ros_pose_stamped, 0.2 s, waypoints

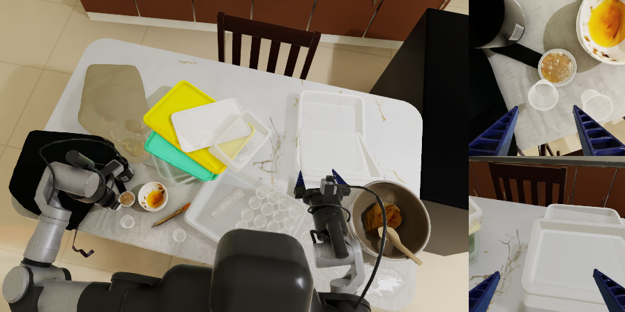R 441 -224 173, 95 14 -28, 16 -99 3, 103. L 304 443 93, 13 -7 -99, -50 -86 -1, 62. Camera 38 22 1218, 38 2 -92, 10 -99 2
right_pose: {position: {x: 0.4412, y: -0.2243, z: 0.1728}, orientation: {x: -0.796, y: -0.071, z: -0.599, w: 0.035}}
right_gripper: {position: 0.1034}
left_pose: {position: {x: 0.3045, y: 0.4433, z: 0.0928}, orientation: {x: 0.963, y: -0.260, z: 0.073, w: 0.016}}
left_gripper: {position: 0.0625}

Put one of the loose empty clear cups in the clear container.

left_pose: {position: {x: 0.3002, y: 0.4485, z: 0.0884}, orientation: {x: 0.963, y: -0.259, z: 0.068, w: 0.014}}
left_gripper: {position: 0.0599}
